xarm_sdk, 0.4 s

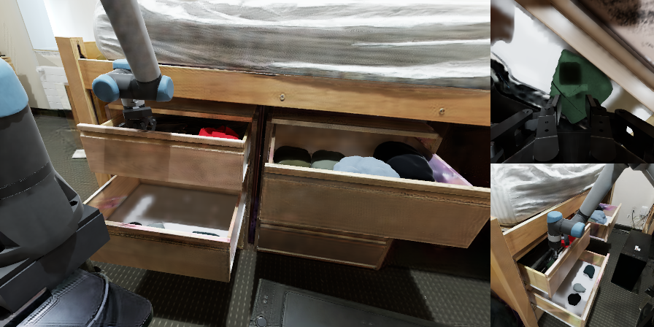R 561 300 -543, 6 2 -100, -77 64 -4, 31. Camera -135 -374 -128, 83 28 -49, 34 -94 4
arm.set_servo_cartesian([561.3, 299.8, -543.2, -177.9, 2.9, -129.9])
arm.set_gripper_position(306)

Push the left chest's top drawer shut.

arm.set_servo_cartesian([559.7, 299.5, -519.0, -176.3, 4.9, -130.5])
arm.set_gripper_position(307)
